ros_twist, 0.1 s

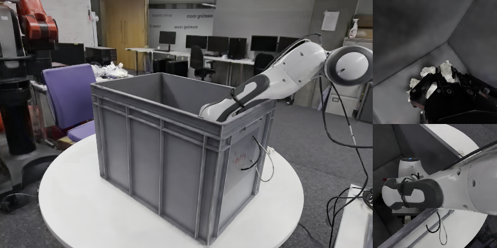R 569 246 72, -32 44 -84, 60 78 18, 34. Camera 185 886 649, 56 -74 -37, -78 -62 5

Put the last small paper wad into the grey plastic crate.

twist: {linear: {x: -0.002, y: 0.003, z: -0.003}, angular: {x: 0.00, y: 0.00, z: 0.00}}
gripper: {position: 0.000}
